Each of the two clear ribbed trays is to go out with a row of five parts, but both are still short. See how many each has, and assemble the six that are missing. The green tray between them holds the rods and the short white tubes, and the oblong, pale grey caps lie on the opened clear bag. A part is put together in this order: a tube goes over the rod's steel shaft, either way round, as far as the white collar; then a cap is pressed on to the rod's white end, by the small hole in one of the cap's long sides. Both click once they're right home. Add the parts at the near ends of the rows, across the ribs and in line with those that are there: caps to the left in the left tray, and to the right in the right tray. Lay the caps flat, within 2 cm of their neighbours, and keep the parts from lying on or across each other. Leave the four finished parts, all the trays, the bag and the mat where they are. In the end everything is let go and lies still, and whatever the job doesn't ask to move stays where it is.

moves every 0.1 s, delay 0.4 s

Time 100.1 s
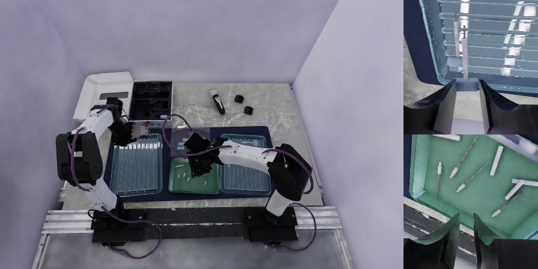C559 R501727335475596514596522519019 L421726376517598511511509401031

R533501519508515485500 L501500494
R531502519508510486500 L500500497
R531502519508507486500
R531502519508506486500
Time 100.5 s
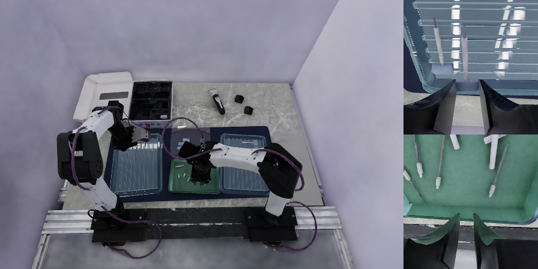C559 R504730331493599511599509486019 L422728370520598503510501401031

R528502517508505487500
R524501516508504489500
R518501514507503492500
R512501511506501494500
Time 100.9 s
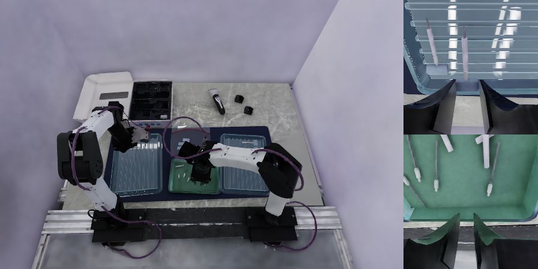C559 R506730331496599512598506482019 L422728369520598501510499401031

R507500508504500497500
R503500505503500498500
R501500503
hold
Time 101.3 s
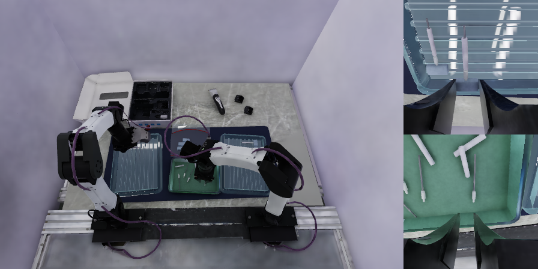C559 R511730334504599516598499479019 L422728369520598501510499401031

hold
R498500499
R498500499
R498500499
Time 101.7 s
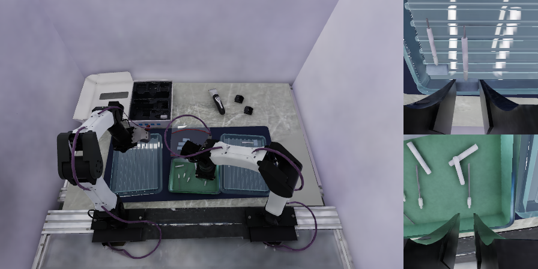C559 R512730336507598519598498478019 L422728369520598501510499401031

R498500499
R498500499
R498500499
R498500499
R498500499
R498500499
hold
R500508497 L499507501
R502515496 L499516502
R503521495 L498520502
R506527494 L499520503
R506526494 L499516505
R505522495 L499512505
R503515496 L499511504
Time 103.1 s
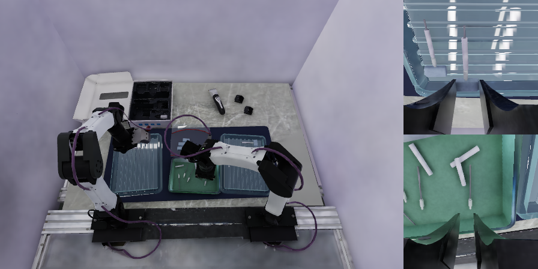C559 R512731336506598520598499478019 L422731369520598500510498401031

R504510496 L500510503
R505508495 L500507502
R506508494 L499505502
R507508494 L499503502
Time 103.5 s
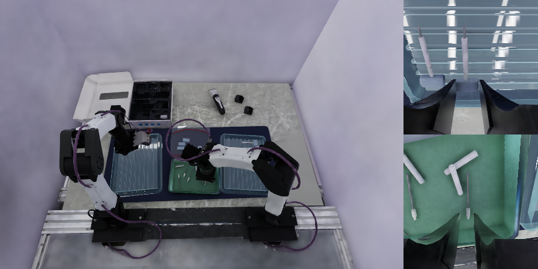C559 R512737336506598520598498478019 L422735369520598501510499401031

R507508494 L499502501
R506507494 L500502500
R503504496 L500502500
R500502498 L500502500
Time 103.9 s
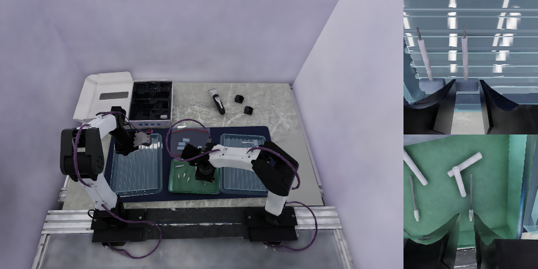C559 R512737336505598520598499478019 L422736370520598501510499401031

R500501498
R500501498
R500501498
R500501498499500500481 L499501501500500500514
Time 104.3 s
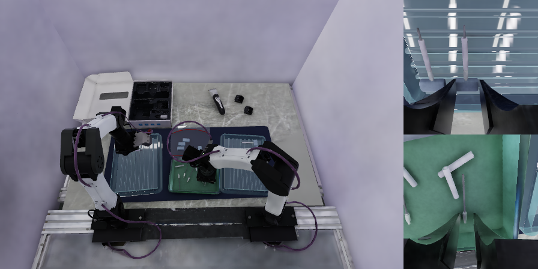C559 R513738335507598519598497478019 L422737370520598501510499401031

R500501498499500500481 L499501500500500500508
R502501498499500500488 L500501500500500500508
R502501499 L500499501
R502501499
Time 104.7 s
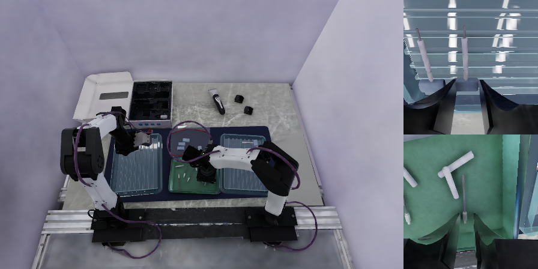C559 R513738335506598520598498478012 L422737370520598501510499401031

R502501499
R502501499
R502501499 L500495501
R502501499 L500492501
